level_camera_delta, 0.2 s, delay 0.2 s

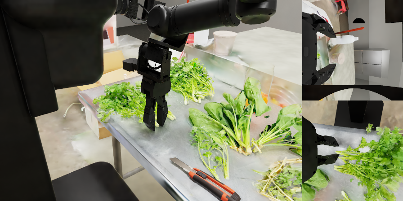R 17 481 704, 1 100 0, 70 0 71, 35. L 145 205 1169, 87 27 42, 43 0 -90, 108. Camera 496, 0 48 88, 100 0 0

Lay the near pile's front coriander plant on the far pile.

R474499523500500500499 L500500500500500500500
